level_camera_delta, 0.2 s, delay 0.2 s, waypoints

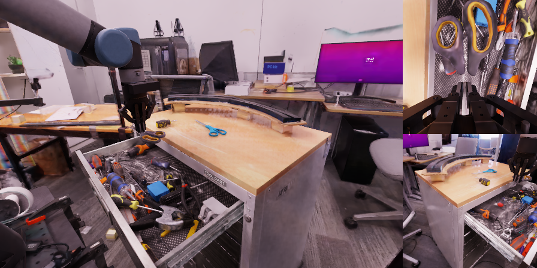R -218 242 643, 0 100 -1, -69 0 -73, 6. Camera 294, -1 39 92, 100 3 0

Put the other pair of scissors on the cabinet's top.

R623495526501510501494
